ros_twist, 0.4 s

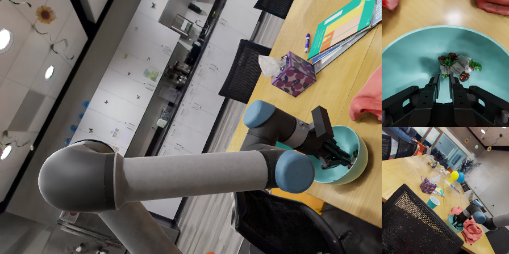R 478 -158 29, 0 0 -100, -99 -11 0, 15. Camera 74 -546 568, 57 79 -21, 23 -40 -89

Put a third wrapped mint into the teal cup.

twist: {linear: {x: 0.000, y: 0.000, z: -0.002}, angular: {x: 0.00, y: 0.00, z: -0.01}}
gripper: {position: 0.014}
